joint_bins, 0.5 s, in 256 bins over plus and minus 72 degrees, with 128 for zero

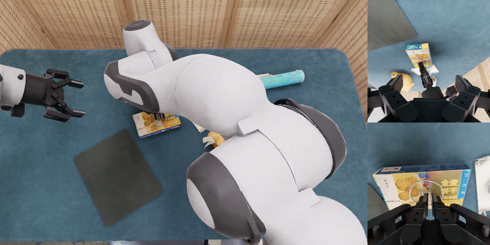R joints 25 42 7 -92 0 114 -32, 509 76 55, -33 -11 -94, 31 -95 0, 6. L joints 1 7 21 -133 -55 116 -90, 491 289 191, 16 -69 -70, 97 23 0, 85. Camera 167 -16 874, 36 1 -93, 4 -100 1

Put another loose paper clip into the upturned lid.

127 128 129 128 127 128 129 18 128 128 128 128 128 128 128 255
